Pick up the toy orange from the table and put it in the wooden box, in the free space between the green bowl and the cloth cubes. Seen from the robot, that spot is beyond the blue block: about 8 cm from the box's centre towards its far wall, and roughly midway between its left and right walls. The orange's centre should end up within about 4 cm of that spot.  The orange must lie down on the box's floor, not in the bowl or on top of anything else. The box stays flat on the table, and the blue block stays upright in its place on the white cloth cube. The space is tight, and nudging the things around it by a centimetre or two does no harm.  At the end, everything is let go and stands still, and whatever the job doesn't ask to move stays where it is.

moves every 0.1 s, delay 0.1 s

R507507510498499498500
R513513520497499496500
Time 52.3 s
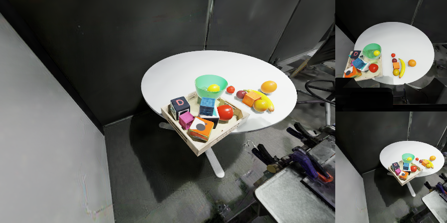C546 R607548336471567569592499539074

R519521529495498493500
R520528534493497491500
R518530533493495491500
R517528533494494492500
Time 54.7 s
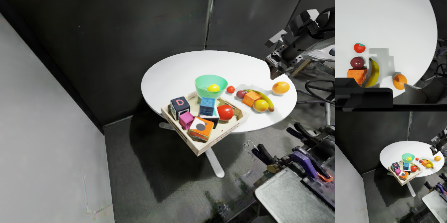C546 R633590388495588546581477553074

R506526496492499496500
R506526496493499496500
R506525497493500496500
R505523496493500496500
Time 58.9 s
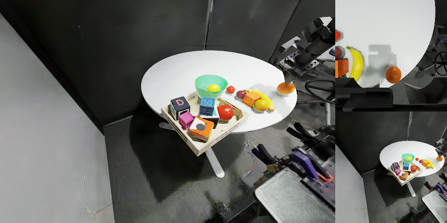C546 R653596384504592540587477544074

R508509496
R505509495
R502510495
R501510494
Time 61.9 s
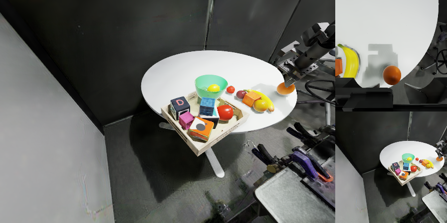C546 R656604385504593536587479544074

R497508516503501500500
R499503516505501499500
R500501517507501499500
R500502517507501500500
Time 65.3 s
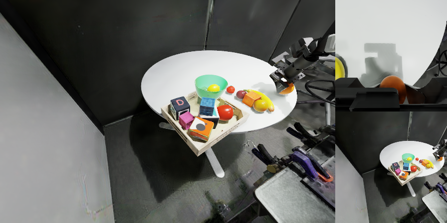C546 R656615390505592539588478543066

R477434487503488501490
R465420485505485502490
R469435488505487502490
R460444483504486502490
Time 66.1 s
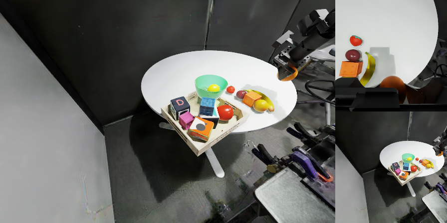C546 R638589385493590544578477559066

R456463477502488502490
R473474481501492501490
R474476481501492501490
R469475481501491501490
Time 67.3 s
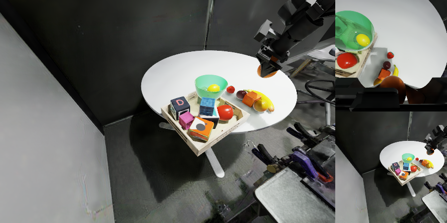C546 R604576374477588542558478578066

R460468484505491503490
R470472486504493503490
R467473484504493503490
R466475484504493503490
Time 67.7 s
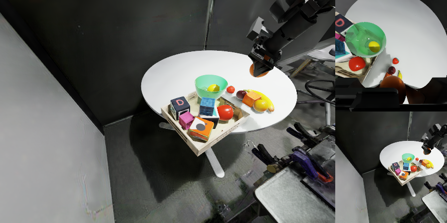C546 R593573372472587541551477583066

R461475482504492503490
R471477485504494503490
R468479485503493503490
R467483485503493502490
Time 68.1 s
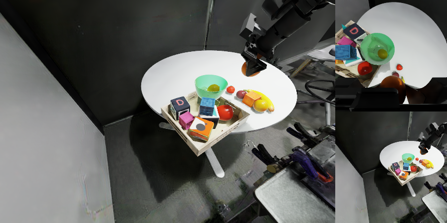C546 R581570368467585541545476586066

R461482485503492503490
R470487487502494502490
R467495485500494501490
R466501485499493500490
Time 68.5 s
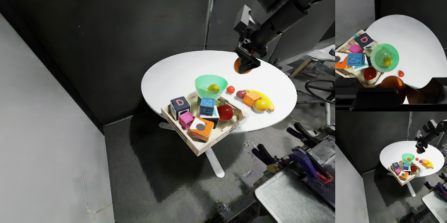C546 R571564365461582542539473588066

R461503484499492500490
R472503486499494500490
R470502484500493500490
R467501484500493500490
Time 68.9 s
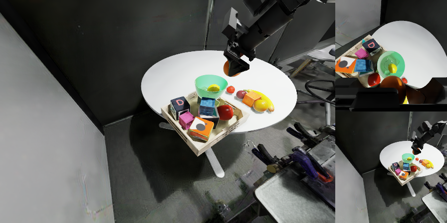C546 R559565362457581540532473591066

R460500485501492501490
R470501487500494500490
R469505484500493500490
R468506485500493500490
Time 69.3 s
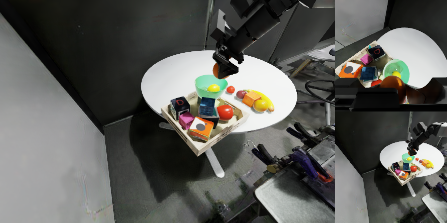C546 R548565359453580538525471592066

R462507485501491500490
R472506488500493500490
R470509485500492500490
R468511485500492499490
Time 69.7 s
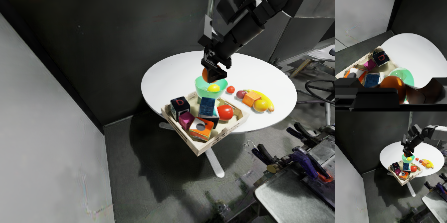C546 R538567356449578535519470594066

R461512486501490500490
R471511488501492499490
R475517486500492498490
R479519488500493498490
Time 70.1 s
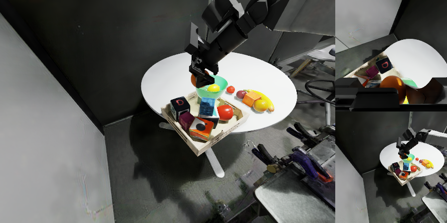C546 R527570354445577533513469594066

R478518492501493499490
R480517494501494500490
R481512494501494501490
R483508495501495501490
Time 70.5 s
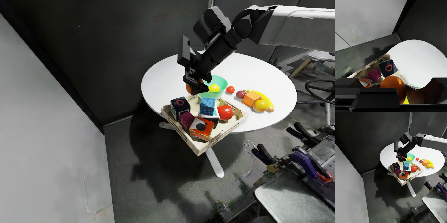C546 R522577352446579530508470595066

R485504497502496502490
R489504498502497501490
R492507496
R491510497
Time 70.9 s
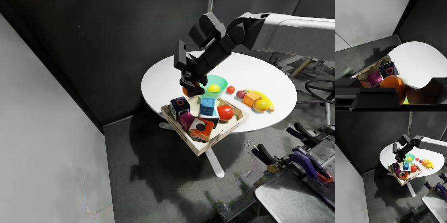C546 R519578352444577529507469595066

R491513497
R491515496
R492510496
R493506496
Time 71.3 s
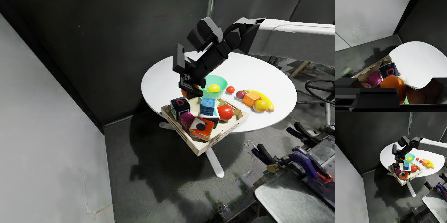C546 R517581353444578529507469595066

R495505497
R495505496
R496505496
R496505496
R496505497
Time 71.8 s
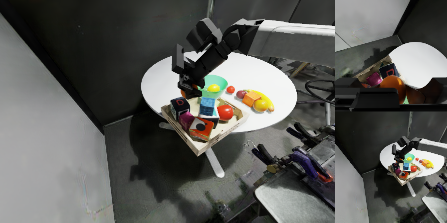C546 R517581352443577529506469595066

R498505498
R500506499
R502503500
R502500501
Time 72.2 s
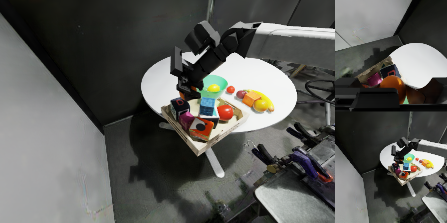C546 R516583351443577528505469595066

R501498501
R501496501
R501496501
R501496501
R501496501
R500496500
R500496500
R500496500
R500496500
R500496500
R500496500
R500496500
R500496500
R500495500
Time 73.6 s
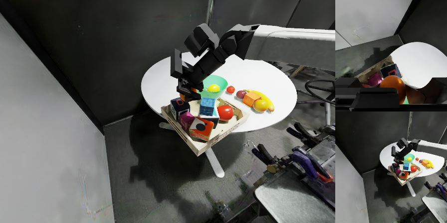C546 R516584351444578528504469595066

R500495500
R500498509502500501490
R500501517504501501490
R500505523506500501490
R501512529507501501490
R503524531506501499490
R505531529505501498490
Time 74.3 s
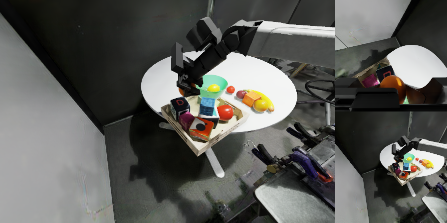C546 R515580356441574533506463593066

R504537526505500495490
R504539523505499493490
R504537520506497492490
R504533519507497492490
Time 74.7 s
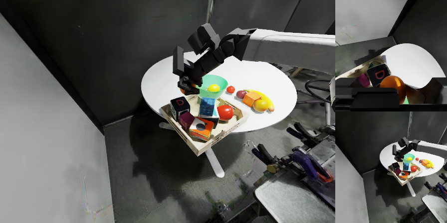C546 R517585363442573537505458590066

R505528518508496492490
R505529519508496492490
R507535517507496490490
R509540515506495488490
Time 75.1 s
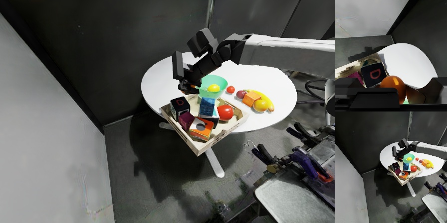C546 R517586368444571542499449586066

R509543513505495487490
R509543511505494487490
R507542508505494487490
R506538506505494487490
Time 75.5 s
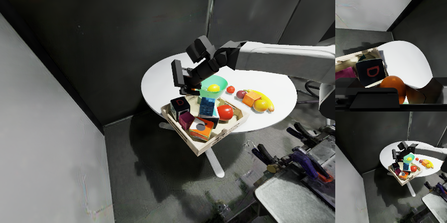C546 R519591371447573543490444582066

R504536504505494487490
R503537502505494487490
R503533501503496490490
R503533499501497490490
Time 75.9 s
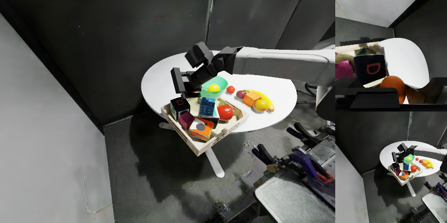C546 R520594372451574545481440578066

R504536497500497490490
R504535497499498491490
R506534496498498491490
R507534495498498491490
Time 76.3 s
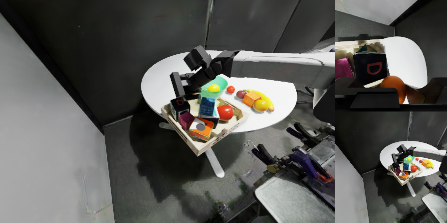C546 R520596373453575546477439576066

R507534495497498491490
R506534495497499492490
R505530495497499493490
R505527495497500494490
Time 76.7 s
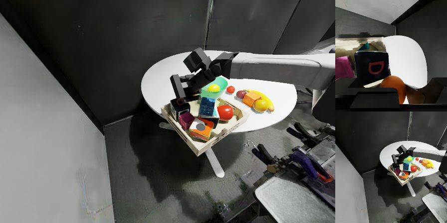C546 R521598373454576546474439575066

R505527495497500494490
R504527495497500494490
R504525495497500494490
R503518495497499496490
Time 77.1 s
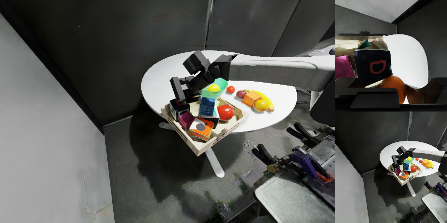C546 R521602373457578545472441576066

R501506497
R499497498
R499497499
R499497499
R499497499
R499497499
R499497499
R499496500
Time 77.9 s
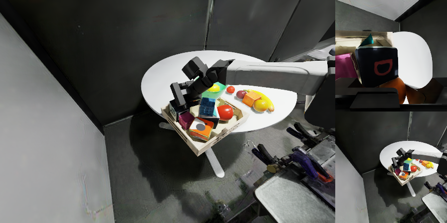C546 R522606372459580544470443576066

R499495500
R499495500
R499495500
R499494501
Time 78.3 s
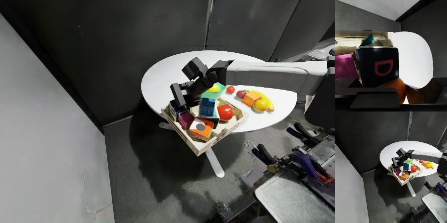C546 R522607372459580543470443577066

R499495501
R499494501
R499494501
R499494501
R499495501
R499495501
R499495501501501501514
R499495501501501501508
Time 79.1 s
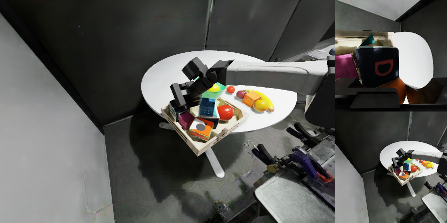C546 R522607372459580543470443577067

R499495501501501501507
R499498501
hold
hold
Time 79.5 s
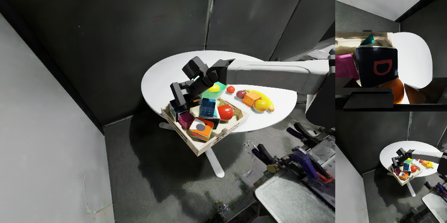C546 R522606372459580543470443576074

R495495498498501504500
R492491496496502508500
R489486495495503511500
R487482494495504512500
